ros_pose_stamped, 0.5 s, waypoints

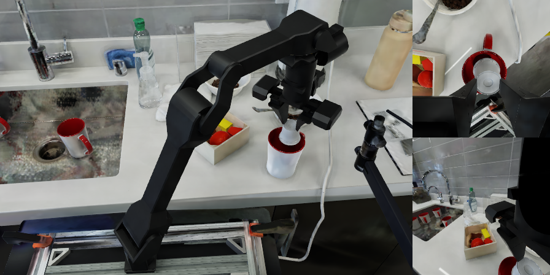R 232 -342 163, 6 -8 -99, -66 -75 2, 28. Camera -347 -120 719, 70 -3 -71, -4 -100 0
pose: {position: {x: 0.2317, y: -0.3422, z: 0.1632}, orientation: {x: 0.935, y: -0.351, z: 0.043, w: 0.026}}
gripper: {position: 0.0281}

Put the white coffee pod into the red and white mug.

pose: {position: {x: 0.2322, y: -0.3393, z: 0.0856}, orientation: {x: 0.936, y: -0.352, z: -0.003, w: -0.008}}
gripper: {position: 0.0245}
